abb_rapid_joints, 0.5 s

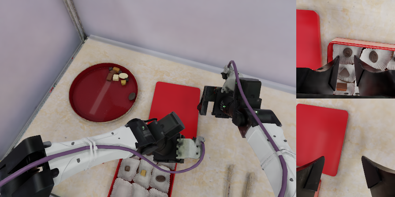R joints 17 122 99 -26 -10 4, 513 -121 104, 57 36 -74, 33 -92 -19, 88. L joints -43 112 80 -30 19 32, 305 -22 60, 9 -54 -84, -98 -19 1, 35. Camera 152 1 750, 43 15 -89, 33 -94 0
T_ROB_R: MoveAbsJ [16.6,121.5,99.4,-25.9,-9.8,4.2], vmax, fine, tool0;
T_ROB_R: g_MoveTo 88.1;
T_ROB_L: MoveAbsJ [-42.7,112.1,79.9,-30.1,18.8,32.3], vmax, fine, tool0;
T_ROB_L: g_MoveTo 34.6;

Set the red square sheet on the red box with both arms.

T_ROB_R: MoveAbsJ [18.6,122.9,93.4,-13.7,-15.5,16.7], vmax, fine, tool0;
T_ROB_R: g_MoveTo 87.9;
T_ROB_L: MoveAbsJ [-37.2,106.1,83.3,-32.9,18.1,19.8], vmax, fine, tool0;
T_ROB_L: g_MoveTo 35.0;
